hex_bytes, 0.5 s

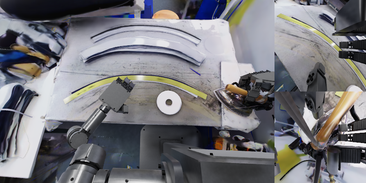R 566 632 200, -5 89 -46, -48 -43 -77, 62, tips -60 -56 143, -75 -127 142, -52 -147 140, -6 -89 61. L -95 625 196, -14 99 6, 17 -4 98, 61, tips -57 76 133, -69 144 127, -47 171 130, -11 105 32. Camera 747, -2 94 33, 100 2 0

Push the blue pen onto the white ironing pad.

6378985588BF8E372F71580080F8087F47EB8087F47EA8078008008008008008008008008007F7800800800800800800800800800800800800
